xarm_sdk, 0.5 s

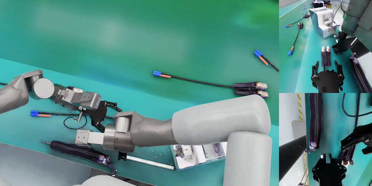R 222 63 13, 0 0 -100, 100 8 0, 15. L 301 121 42, -8 -84 -54, -100 9 1, 69. Camera 108 -16 1061, 29 7 -95, 25 -97 0
right.set_servo_cartesian([222.1, 62.9, 12.9, 179.8, 0.0, 94.8])
right.set_gripper_position(178)
left.set_servo_cartesian([301.1, 121.1, 42.1, 179.3, -57.0, -94.4])
left.set_gripper_position(839)

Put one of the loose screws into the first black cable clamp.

right.set_servo_cartesian([220.9, 62.9, 9.7, 180.0, 0.1, 94.9])
right.set_gripper_position(165)
left.set_servo_cartesian([301.1, 121.4, 42.1, 179.2, -57.0, -94.3])
left.set_gripper_position(847)
